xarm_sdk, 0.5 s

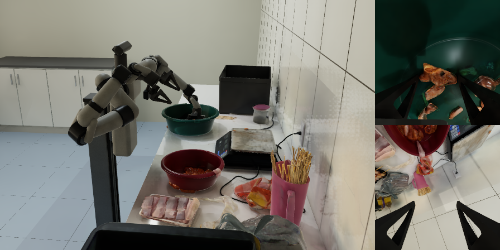R 275 -248 426, 80 2 -61, 27 88 39, 89. L 313 435 17, -3 -27 -96, -100 8 1, 85. Camera 497 -1749 847, -10 93 -34, 99 11 0
right.set_servo_cartesian([275.2, -247.9, 426.3, 147.5, 44.1, 138.8])
right.set_gripper_position(841)
left.set_servo_cartesian([313.0, 435.3, 16.6, 179.6, -15.5, -94.6])
left.set_gripper_position(803)

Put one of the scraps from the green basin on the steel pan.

left.set_servo_cartesian([313.3, 435.1, 16.6, 179.7, -15.5, -94.7])
left.set_gripper_position(730)
